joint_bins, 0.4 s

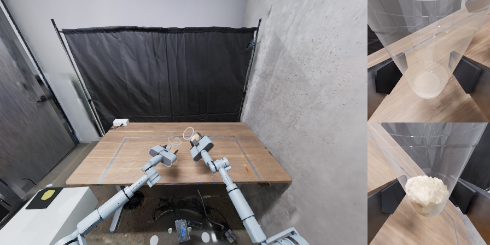R joints 135 -96 -107 -62 -12 20 -27, 783 -93 177, 97 20 -15, 24 -67 70, 73. L joints -114 -95 135 -83 26 43 -24, 726 76 121, 85 -31 -43, -43 -87 -24, 74. Base. Camera 69 2 749, 85 -1 -52, 0 -100 2

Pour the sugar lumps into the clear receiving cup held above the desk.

128 120 129 126 94 130 119 205 128 128 128 128 128 128 128 206 128 128 128
